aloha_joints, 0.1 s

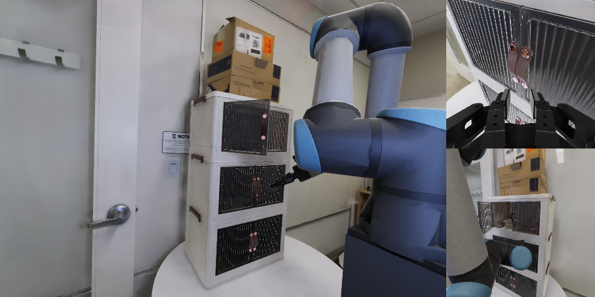R joints -240 -57 136 -154 -33 -107, 478 -146 436, 65 55 -53, 63 -77 -2, 26. Camera -107 452 626, 87 -49 -4, -49 -87 5
[-4.188, -0.990, 2.372, -2.682, -0.577, -1.871, 0.31]

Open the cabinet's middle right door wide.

[-4.181, -0.925, 2.381, -2.794, -0.574, -1.845, 0.31]
